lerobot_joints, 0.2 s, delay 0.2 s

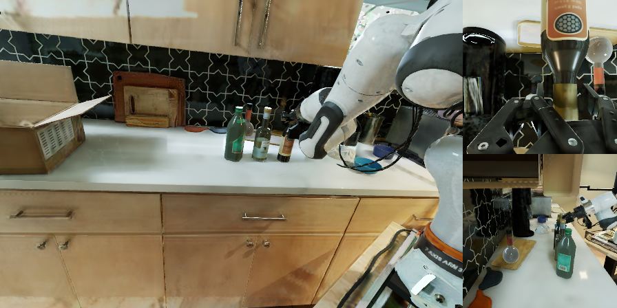R joints 81 44 -83 -149 15 202 42, 603 -115 194, 70 -54 -47, 61 79 0, 54. Camera 51 663 445, 69 -57 -44, -59 -80 10
{"j1.pos": 81.3, "j2.pos": 44.2, "j3.pos": -83.1, "j4.pos": -148.8, "j5.pos": 14.7, "j6.pos": 201.7, "j7.pos": 42.3, "grip.pos": 61}

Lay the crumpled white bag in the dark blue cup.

{"j1.pos": 95.6, "j2.pos": 45.5, "j3.pos": -90.7, "j4.pos": -155.7, "j5.pos": 19.0, "j6.pos": 198.7, "j7.pos": 41.0, "grip.pos": 61}
